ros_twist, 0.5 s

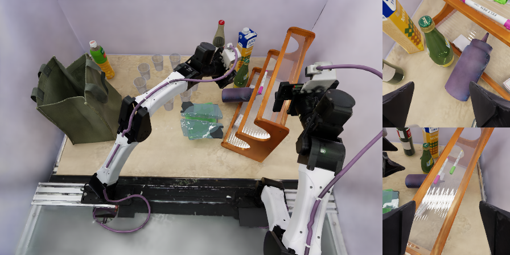R 254 -336 369, 97 -3 -24, 0 -100 9, 90. L 488 -175 195, 46 -80 -39, -89 -42 -18, 79. Camera -144 -34 890, 46 1 -89, 2 -100 0

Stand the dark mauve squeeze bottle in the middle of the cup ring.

right_twist: {linear: {x: 0.000, y: 0.000, z: 0.000}, angular: {x: 0.00, y: 0.00, z: 0.00}}
right_gripper: {position: 0.090}
left_twist: {linear: {x: -0.011, y: -0.052, z: -0.064}, angular: {x: 0.00, y: -0.12, z: -0.25}}
left_gripper: {position: 0.090}
